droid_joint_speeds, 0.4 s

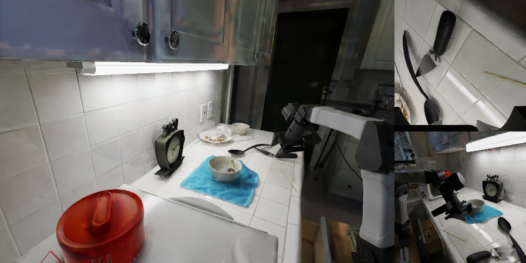R joints -46 106 106 -60 8 97, 339 -323 304, 24 -45 -86, -50 70 -51, 51. Camera 275 560 679, 44 -83 -34, -88 -48 3

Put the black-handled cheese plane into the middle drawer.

[-0.50, 0.32, 0.31, -0.02, -0.15, 0.37, 0.30]
